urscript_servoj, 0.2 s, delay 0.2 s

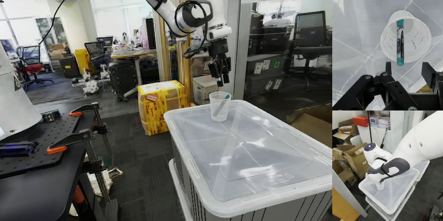R joints 34 55 -28 -88 16 141 63, 714 102 172, 12 -19 -97, 85 53 0, 51. Camera 328 -520 386, 19 89 -42, 96 -25 -9
servoj([0.5944, 0.9601, -0.4818, -1.5329, 0.2731, 2.4681, 1.1012])
rq_move(109)

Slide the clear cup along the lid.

servoj([0.5832, 0.9997, -0.4729, -1.5103, 0.2889, 2.4805, 1.1298])
rq_move(172)
